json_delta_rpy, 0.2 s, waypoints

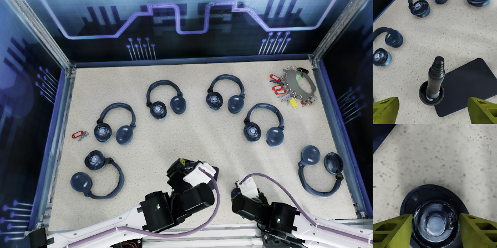R 132 -154 24, 44 16 -88, 34 -94 0, 44. L 202 31 173, 71 -24 -66, -59 -72 -37, 68. Camera 38 42 917, 40 0 -92, -4 -100 -1

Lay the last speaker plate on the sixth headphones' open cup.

{"right": {"position": {"x": 19.6, "y": -40.4, "z": 55.2}, "rotation": {"roll": 3.6, "pitch": -1.2, "yaw": -5.6}, "grip": 0.21}, "left": {"position": {"x": 25.7, "y": 69.7, "z": 42.3}, "rotation": {"roll": -2.7, "pitch": 2.4, "yaw": 2.7}, "grip": 0.74}}
